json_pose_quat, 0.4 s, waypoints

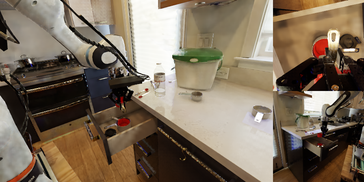R 446 9 17, -2 -2 -100, -89 46 1, 16. Camera 80 -479 372, 64 65 -41, 69 -72 -8
{"arm": {"position": [0.446, 0.009, 0.017], "rotation": [0.016, 0.519, -0.854, 0.002], "gripper": 0.016}}

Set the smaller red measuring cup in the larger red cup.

{"arm": {"position": [0.442, -0.001, -0.053], "rotation": [0.057, 0.496, -0.866, 0.027], "gripper": 0.000}}
